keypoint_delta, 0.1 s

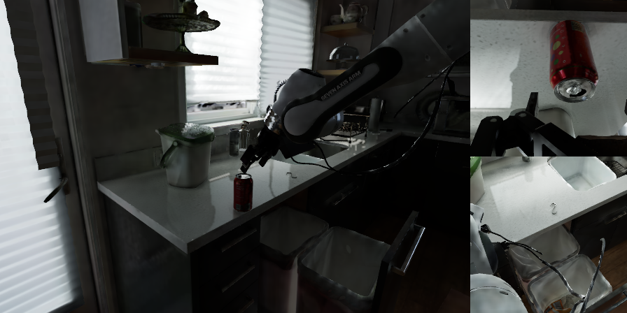R 58 270 803, -38 86 35, -67 0 -74, 85. Camera 427, 0 28 96, 100 -1 0

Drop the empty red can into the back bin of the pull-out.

R496499506500497503499499504
